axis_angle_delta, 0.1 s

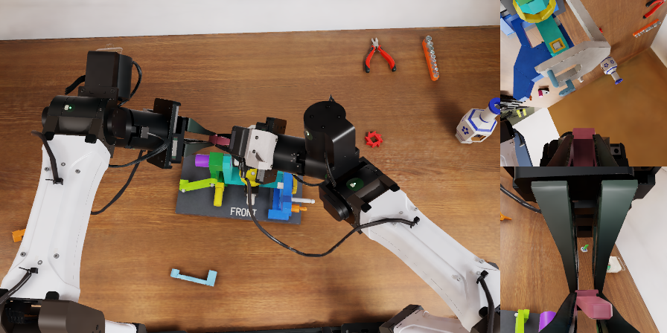R 321 60 283, 35 90 -26, 86 -21 46, 13. L 331 87 277, 14 -79 -60, 86 -20 47, 13. Camera 33 35 906, 36 -2 -93, -4 -100 1

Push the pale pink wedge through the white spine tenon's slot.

right rotation: -0.18 0.91 0.38 0.1; gripper: 0.0
left position: 0.0 0.0 0.0; rotation: 0.55 0.22 -0.81 0.1; gripper: 3.6
